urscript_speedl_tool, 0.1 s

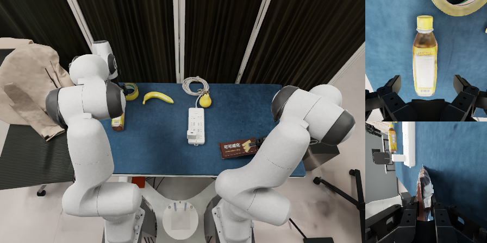R 369 1049 465, -91 42 -2, 42 91 1, 16. L -361 1004 708, 4 94 -35, 100 0 9, 85. Camera 1118, 1 87 50, 100 -1 0

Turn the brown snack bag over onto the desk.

speedl(in_tool([0.000, -0.006, 0.000, 0.00, 0.00, 0.00]), a=5) # right
rq_move(208) # right
speedl(in_tool([0.002, -0.004, 0.006, 0.00, 0.00, 0.00]), a=5) # left
rq_move(0) # left
